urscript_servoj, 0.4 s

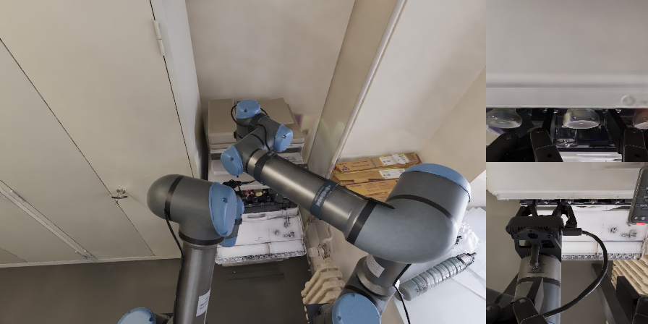R joints -47 -98 -89 -83 90 39, 490 -29 290, 0 0 -100, 5 -100 0, 70. L joints -110 -128 -123 24 106 -17, 579 35 21, 70 3 -71, 5 -100 1, 52. Camera -106 16 983, 69 -3 -72, -5 -100 0
servoj([-0.8254, -1.7097, -1.5555, -1.4436, 1.5770, 0.6812]) # right
rq_move(52) # right
servoj([-1.9121, -2.2385, -2.1457, 0.4205, 1.8427, -0.3012]) # left
rq_move(103) # left

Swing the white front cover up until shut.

servoj([-1.9765, -2.1800, -2.3000, 0.5017, 1.8858, -0.3510]) # left
rq_move(102) # left
